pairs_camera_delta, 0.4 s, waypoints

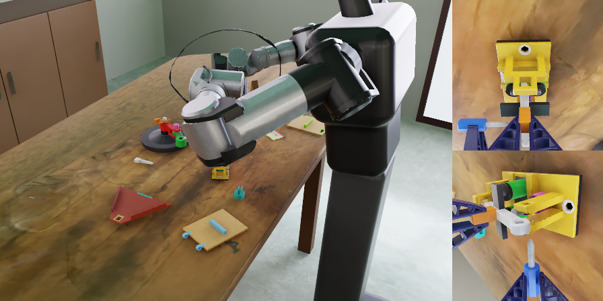R 33 9 1423, -3 97 -23, 3 23 97, 11. L -17 14 1381, 1 69 73, -100 -2 3, 9. Camera 788, 0 -86 -51

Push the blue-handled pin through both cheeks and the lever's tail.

R: position x=+0 y=+0 z=+0 rotation rx=-0.1 ry=+0.0 rz=+0.0 grip=-11 | L: position x=+0 y=+5 z=-4 rotation rx=-5.2 ry=-0.2 rz=+0.4 grip=-9
